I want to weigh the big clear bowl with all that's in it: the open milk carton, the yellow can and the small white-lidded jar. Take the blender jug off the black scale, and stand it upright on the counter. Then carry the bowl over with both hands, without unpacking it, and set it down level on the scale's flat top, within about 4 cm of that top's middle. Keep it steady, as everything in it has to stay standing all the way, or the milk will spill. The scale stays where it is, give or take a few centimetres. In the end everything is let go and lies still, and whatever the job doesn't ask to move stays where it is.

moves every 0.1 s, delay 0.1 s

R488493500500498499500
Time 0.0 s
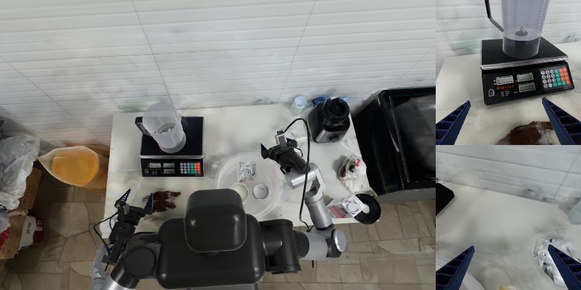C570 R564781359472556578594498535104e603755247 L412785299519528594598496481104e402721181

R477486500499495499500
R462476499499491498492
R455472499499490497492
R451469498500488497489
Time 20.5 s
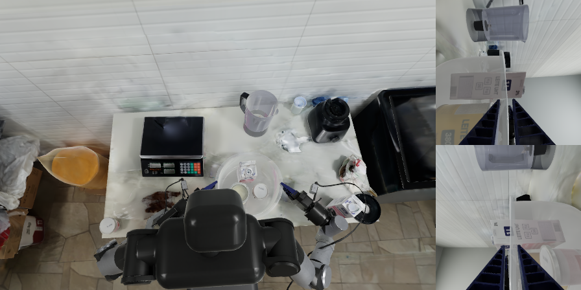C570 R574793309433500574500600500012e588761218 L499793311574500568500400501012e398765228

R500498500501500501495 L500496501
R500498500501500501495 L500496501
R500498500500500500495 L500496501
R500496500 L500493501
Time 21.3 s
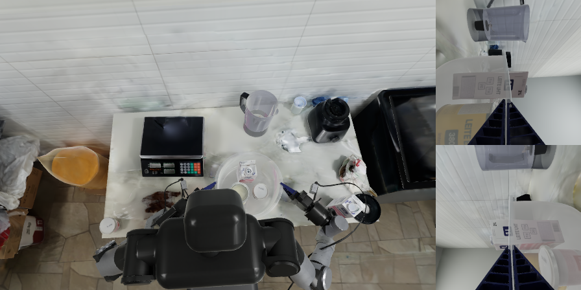C570 R574791309433501574500600499005e588760216 L499791311574501568500400501005e397764228

R499481501 L498478501
R499488501 L499485501
R500495500 L500492501
L500496501
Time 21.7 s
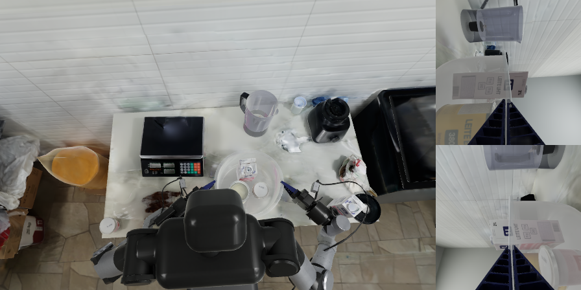C570 R573786309433500574500600499005e588759214 L499786311574501568500400501005e396763226

L500496501
L500496501
L500496500
L500497500
L500498500
hold
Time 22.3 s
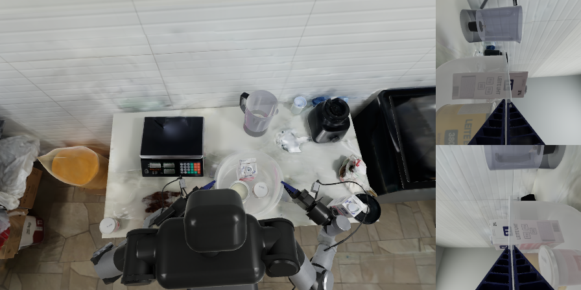C570 R573785309433500574500600500005e588758213 L499785311574500568500400501005e395762226

hold
R496493503 L495492504
R491486506 L491485507
R485476511 L485476511
R481470513 L481471513
R476464517501499500495 L476465515
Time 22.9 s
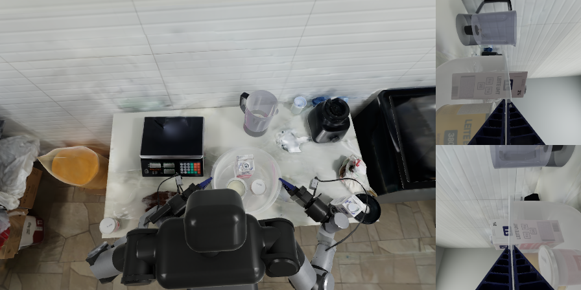C570 R569778313432501574500600499005e588757211 L494778314574500568499400501005e392759227

R473461520 L473463516500498501495
R469463524501498500495 L469465518501497501495
R466467526501497500495 L465469519500497501495
R468476525501497500495 L467478518
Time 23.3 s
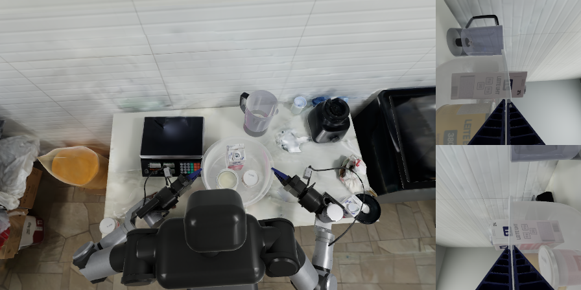C570 R557763321431500572500600499005e590756212 L483763321572500570499400501005e384749228

R472483522501498500495 L471486517501498501495
R473488521500498500495 L472491517501497501495
R472490522 L471493518501497501495
R471493522501498500495 L470496518500497501495
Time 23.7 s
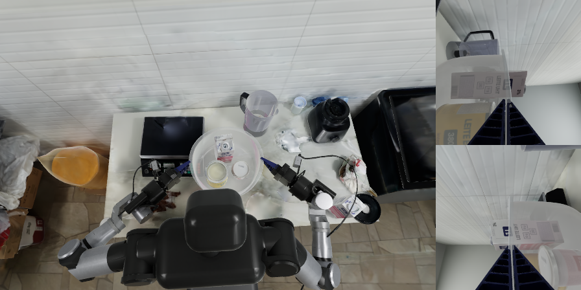C570 R545757331428501570500600499005e594757219 L471756327570500572499400501005e377738231

R471494522501497500495 L469497518
R470495522501497500495 L469499519500497501495
R470498523 L469501520501497501495
R470499522500498501495e497510531 L468502519500497501495
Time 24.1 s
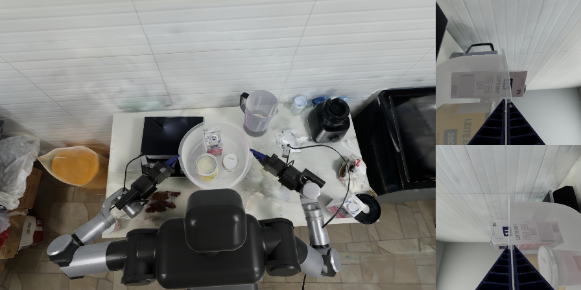C570 R533755340426500567501600500005e596759229 L459755334568500574499400501005e373729235

R482499513e496507519 L480502512
R482499514500498501495 L481502512501498501495
R475500519 L474503516500497501495
R470499523501498500495 L469502519500497501495
